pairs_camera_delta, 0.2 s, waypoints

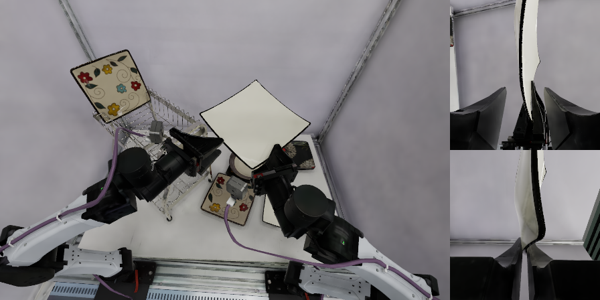R 125 1 500, -26 -76 59, -4 -60 -80, 5. L -25 -9 493, 63 -60 49, 14 -53 -84, 49. Camera 874, 1 -64 -77

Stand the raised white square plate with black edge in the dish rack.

R: grip=-5 | L: position x=+39 y=-23 z=+33 rotation rx=-1.5 ry=+1.6 rz=+0.6 grip=+1
